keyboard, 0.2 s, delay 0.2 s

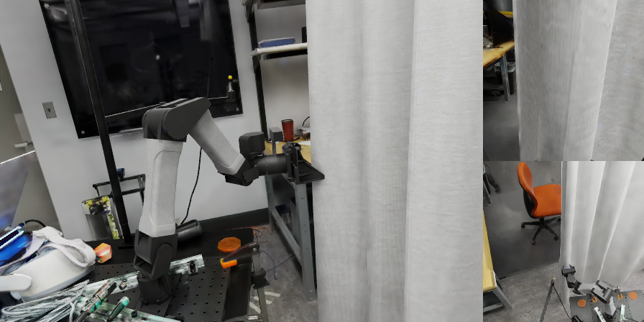R 177 306 824, 100 3 3, 3 -4 -100, 49. Camera 454, -4 28 96, 99 13 0

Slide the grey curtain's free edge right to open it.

> d6 f1 s49 q1 x5
